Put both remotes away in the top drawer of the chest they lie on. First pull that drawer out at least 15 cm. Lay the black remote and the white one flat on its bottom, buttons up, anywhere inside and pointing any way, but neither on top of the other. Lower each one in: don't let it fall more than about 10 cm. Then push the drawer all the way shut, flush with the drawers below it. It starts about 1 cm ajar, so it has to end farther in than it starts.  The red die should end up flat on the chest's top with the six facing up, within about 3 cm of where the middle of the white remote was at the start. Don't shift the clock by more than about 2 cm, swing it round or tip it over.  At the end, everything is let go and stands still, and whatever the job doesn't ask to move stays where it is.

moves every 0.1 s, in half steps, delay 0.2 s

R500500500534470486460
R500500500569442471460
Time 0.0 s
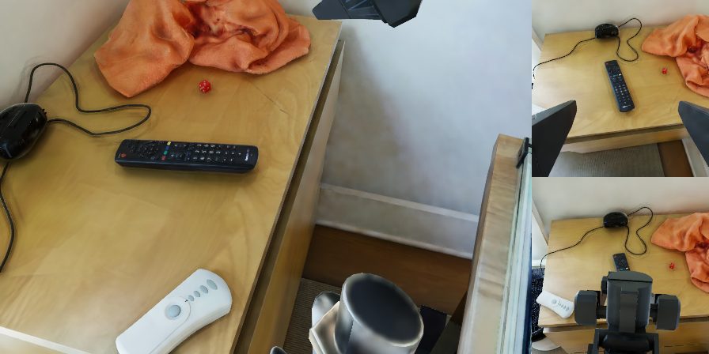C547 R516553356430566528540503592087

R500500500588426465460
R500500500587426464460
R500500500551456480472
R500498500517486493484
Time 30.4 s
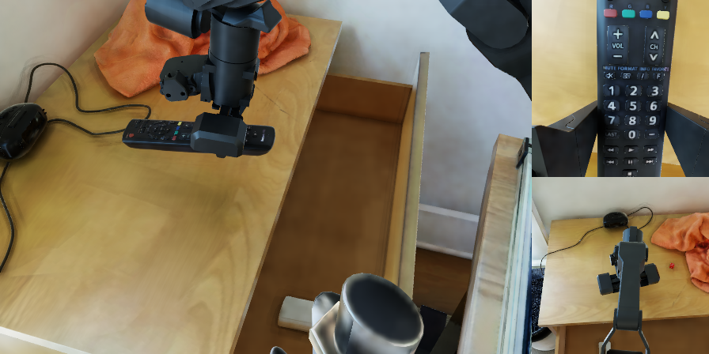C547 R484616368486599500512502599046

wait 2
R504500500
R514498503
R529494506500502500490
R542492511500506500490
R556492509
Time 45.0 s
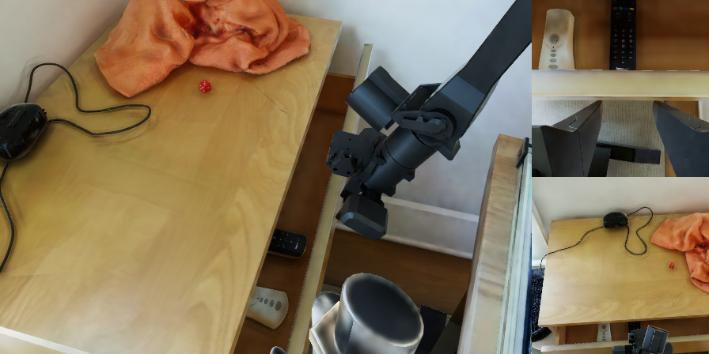C547 R528645365458590510529503596043

R470498509502500505500
R470498509502500505500
R481500506
R484500505501500503500
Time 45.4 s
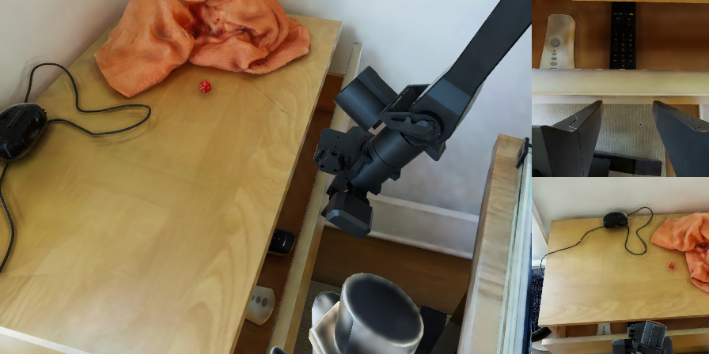C547 R523645366454588511529503596043

R481500506
R478498507501500503500
R481498506
R484500505
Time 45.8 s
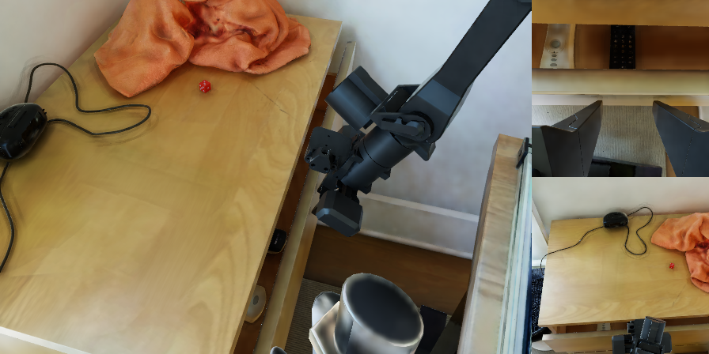C547 R519645367453587512528503596043

R483498507501502503500
R484498505
R486500504
R488500505
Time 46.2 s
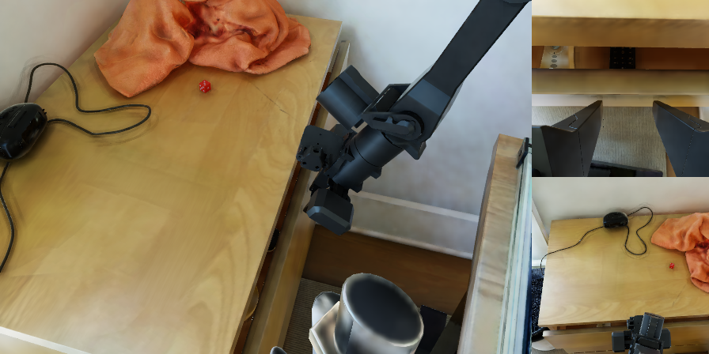C547 R516645368452587512529503596043

R489500503
R489500503
R489498503
R489498503501500503500
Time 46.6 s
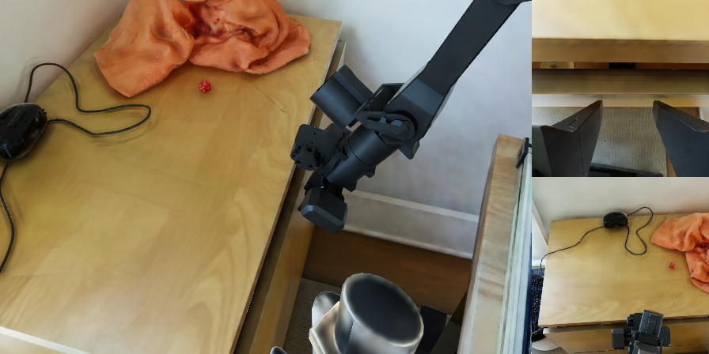C547 R514645369452587512529503596043

R489500503
R491500504
R489500503
R490500502
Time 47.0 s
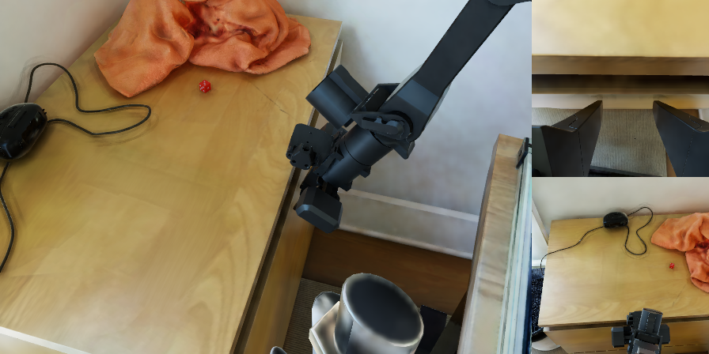C547 R513645369451586513529503596043

R489500503
R489500503
R494500503
R495498502
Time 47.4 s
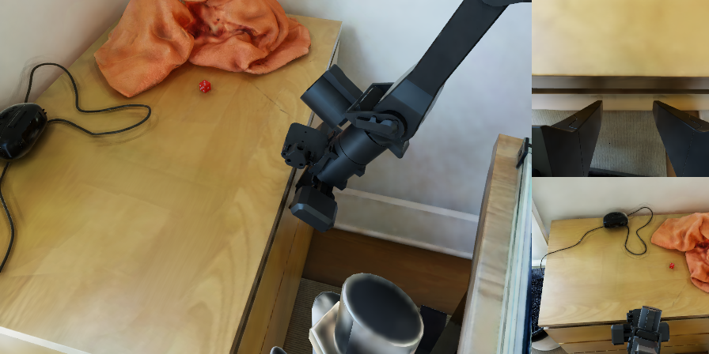C547 R511645370451586513529502596043

R495498502
R495498502
R495498502
R495498502
R495498502
R495500502
R495498502
R510488498
R523478494
R523442494
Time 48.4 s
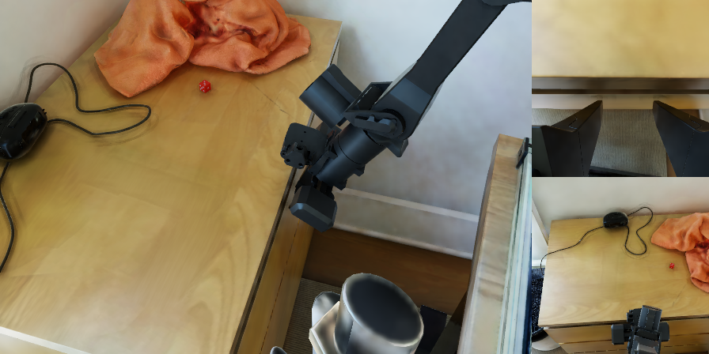C547 R511645370451586512529503596043

R516414495
R508396497
R510398498
R493422512
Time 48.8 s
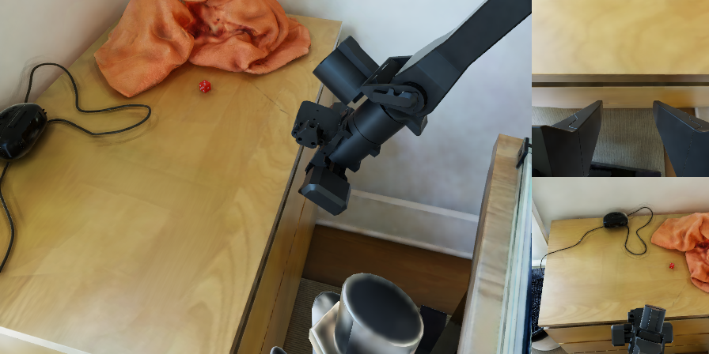C547 R514632369451586513530503595043

R479448527
R470460536
R471462534
R482478522
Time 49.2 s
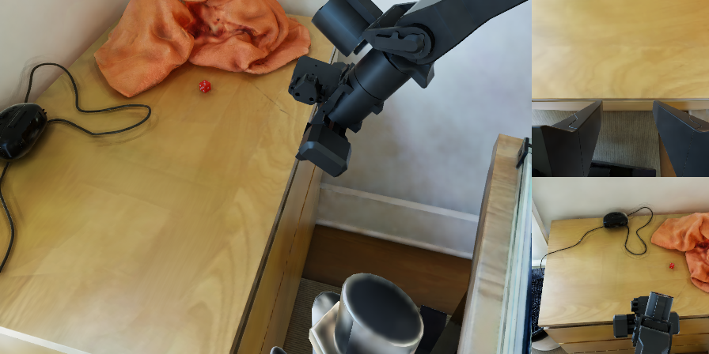C547 R512618372450586513529503596043

R494494508
hold
hold
hold
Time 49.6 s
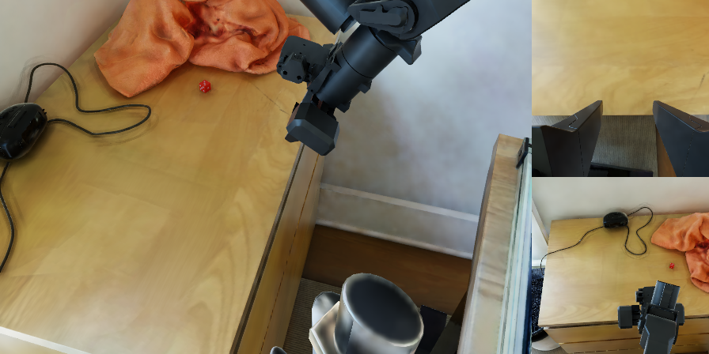C547 R509614376451586513530503595043

R495498504
R479494523501504503500
R459492544501512503500
R441492566503518504500
R429490580504522505500
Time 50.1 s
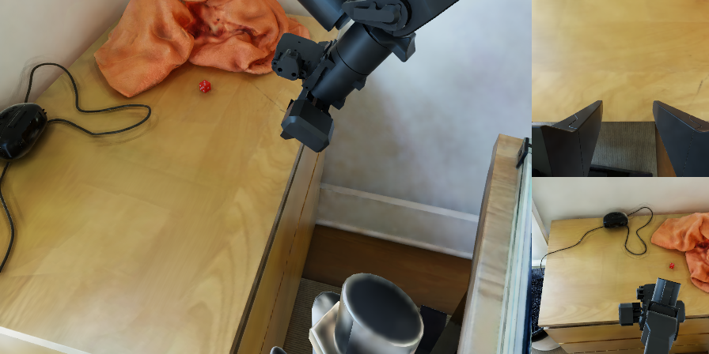C547 R506614379450586513530503595043

R424496589503524506500
R421500594503526508500
R424506593503526508500
R430510585504526509500
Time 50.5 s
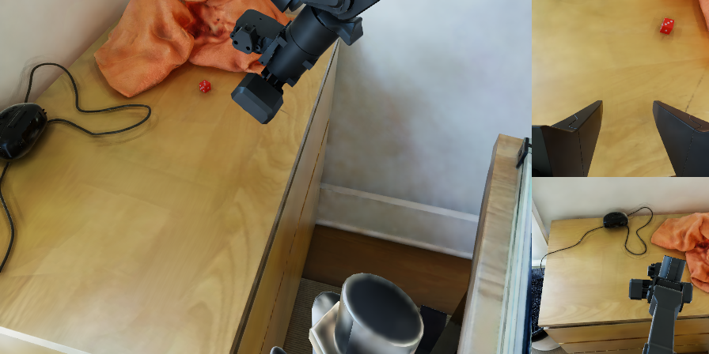C547 R492613395450583523544501590043

R440514575504524509500
R454516562503520506500
R466512548502516505500
R481510528501510503500
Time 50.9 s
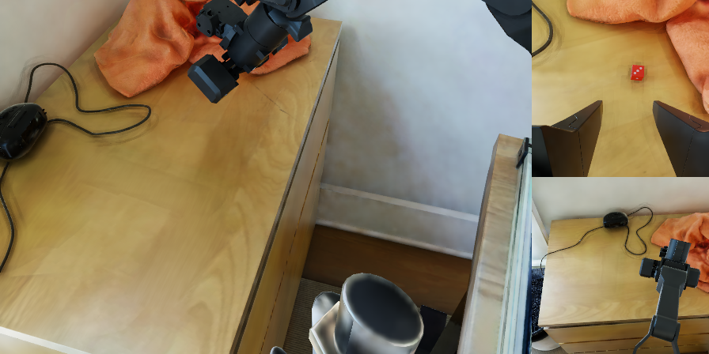C547 R479617412451580534559502581043

R492504511
hold
hold
hold
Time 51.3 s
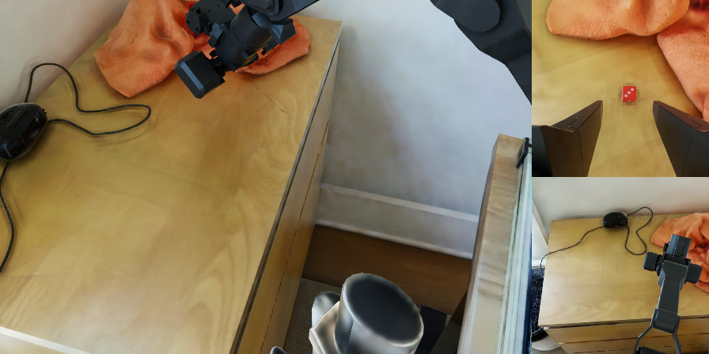C547 R475619417452579538564502577043

hold
R497508505
R493518510
R491520513
R493522514
R491520513
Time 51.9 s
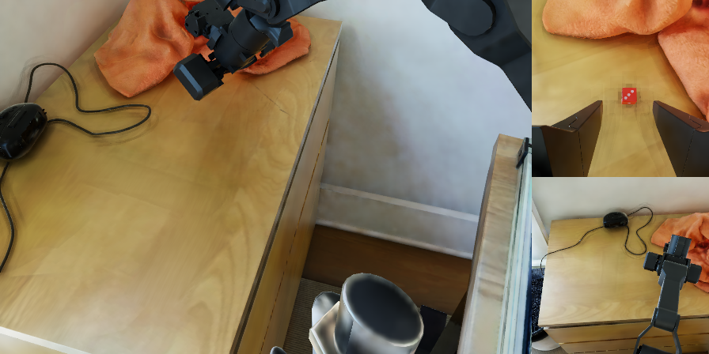C547 R475621418452579538564502577043

R492522511
R492518507
R493518505
R495512506
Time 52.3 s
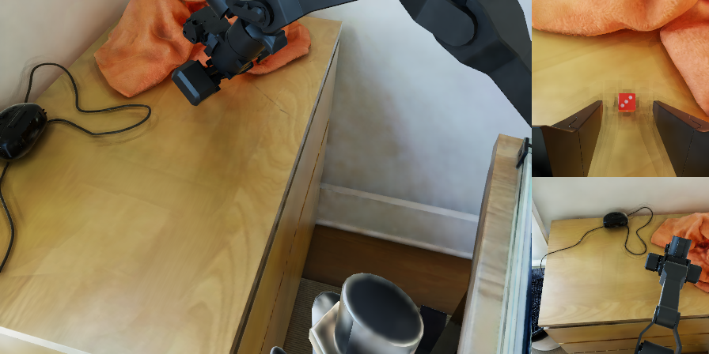C547 R473625420452579538564502577043

R495512504
R498506504
R500506500
R500504500500500500463
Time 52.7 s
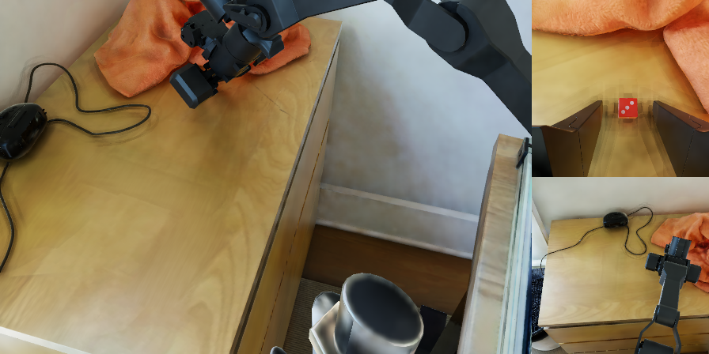C547 R472627421452579538564502577043

R503504499500500500463
R501504498498500499477
R504508502498500499495
R502504501
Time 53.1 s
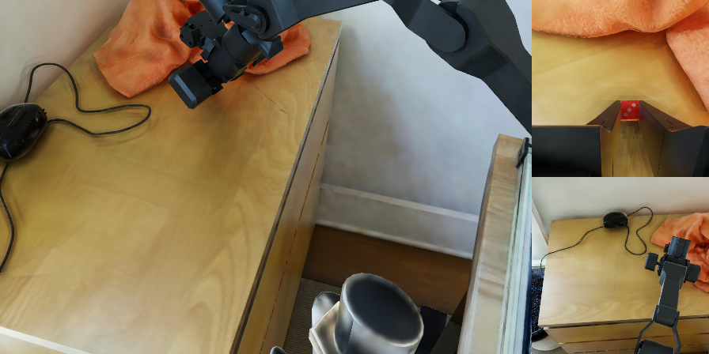C547 R471627421451578538564502577012

R501504498
R503488499
R506476497
R506470497
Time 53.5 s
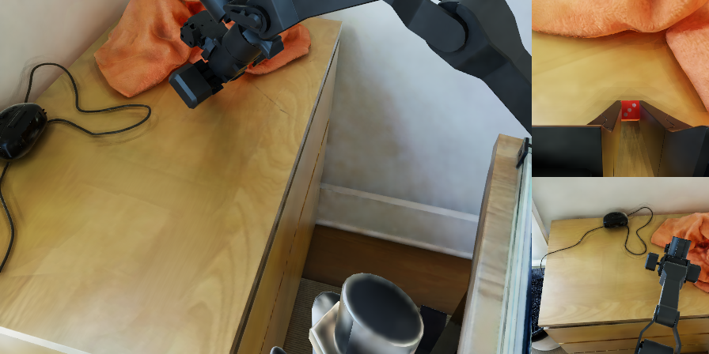C547 R471627421451578538563503577012

R502462496
R515458485
R529458475
R523472483
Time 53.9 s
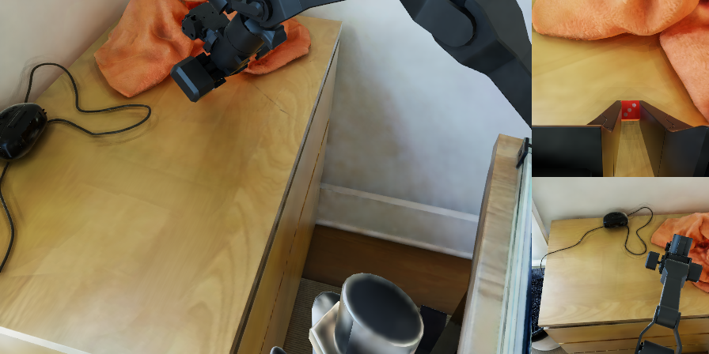C547 R473622420452579537564503577012

R506486497
R498494499
R497494501
R497494501
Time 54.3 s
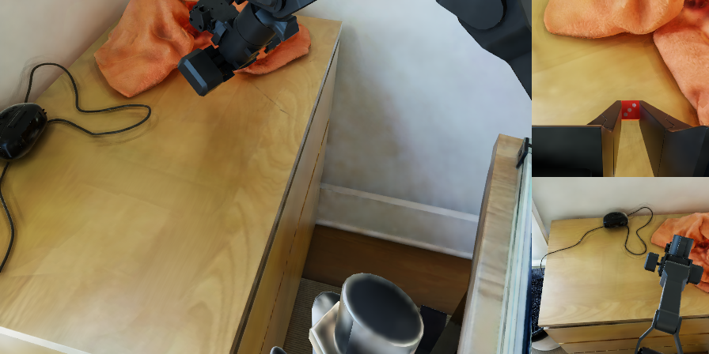C547 R477618417452579537564502577012

R497494501
R498496499
R498496499
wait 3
R498500495
R495500475500496500490
R494500452500492500490
R492502428501488498490
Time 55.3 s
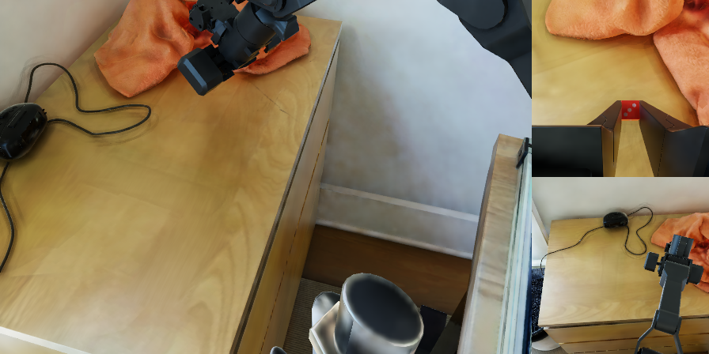C547 R477618416451579537563502577012

R495502407500484500490
R499504391498482499490
R509506380500480500490
R519510374500478500490
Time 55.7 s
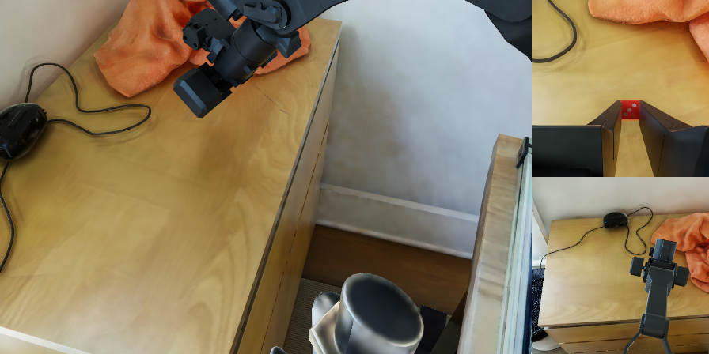C547 R475617401449579533556502583012

R529514371500478500490
R536514375500478500490
R545516384500480500490
R549516394500480500490
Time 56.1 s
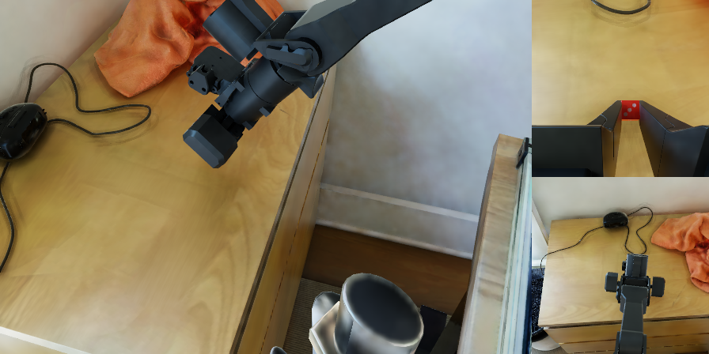C547 R479619376444579525543502590012

R548516408499482497490
R543514426500486500490
R534510448500490500490
R522506471
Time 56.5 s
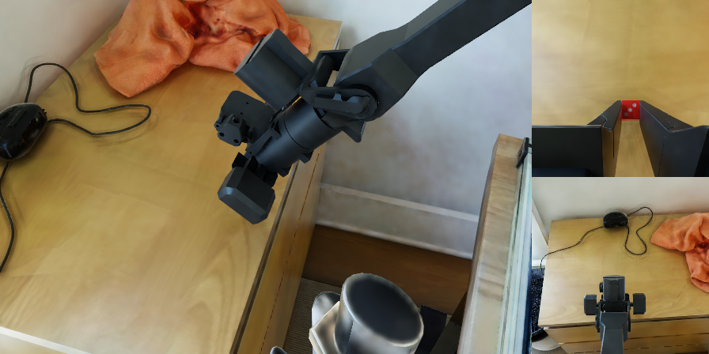C547 R489621355442579517531502595012

R508502489
hold
hold
hold
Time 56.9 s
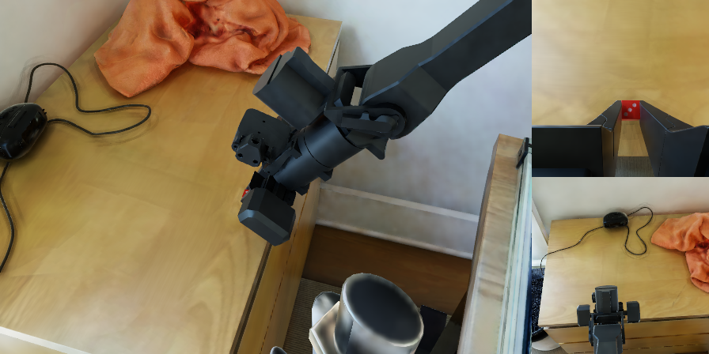C547 R493622350441579515528502596012

hold
R500508500
R500518500
R500522500
R500522500
R500516500
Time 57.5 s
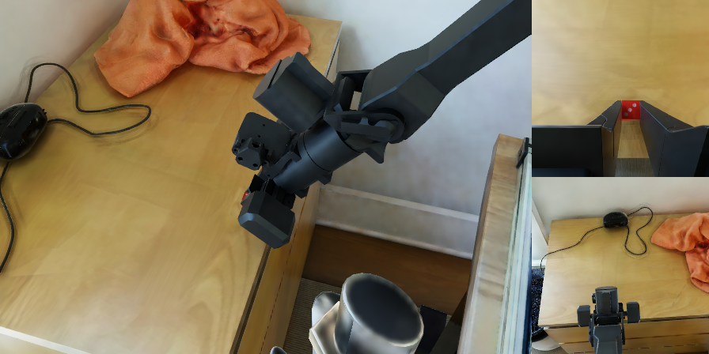C547 R493624350441579515528502596012

R500512500
R500506500
hold
R500502500500500500533
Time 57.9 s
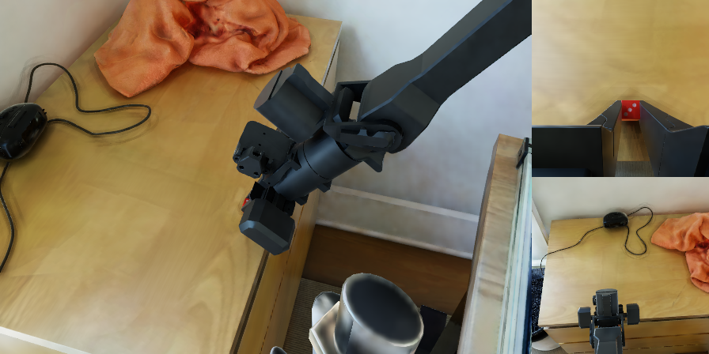C547 R493626350440579515528502596012

R501502498500498500533
R500502500500500500529
R500500500500500500508
R500500500500500500500
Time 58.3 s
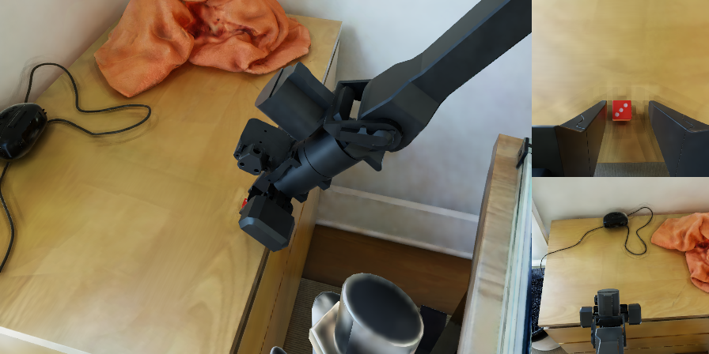C547 R493626352441579518530501595040

R499496502
hold
hold
R505476498
